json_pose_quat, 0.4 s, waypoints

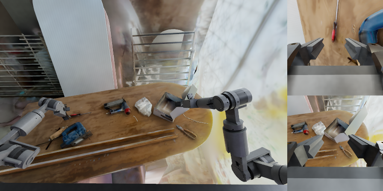R 609 -242 389, 64 6 -76, 9 -100 0, 62. L 724 642 121, 42 15 -90, -83 -33 -44, 55. Base. Camera 105 -1 981, 70 1 -72, 1 -100 0
{"right": {"position": [0.609, -0.242, 0.389], "rotation": [0.016, -0.938, -0.045, -0.343], "gripper": 0.062}, "left": {"position": [0.724, 0.642, 0.121], "rotation": [0.185, -0.804, 0.550, -0.134], "gripper": 0.055}, "base": [0.000, 0.000, 0.000]}

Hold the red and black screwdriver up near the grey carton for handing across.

{"right": {"gripper": 0.064}, "left": {"position": [0.725, 0.645, 0.110], "rotation": [0.168, -0.800, 0.563, -0.120], "gripper": 0.056}}
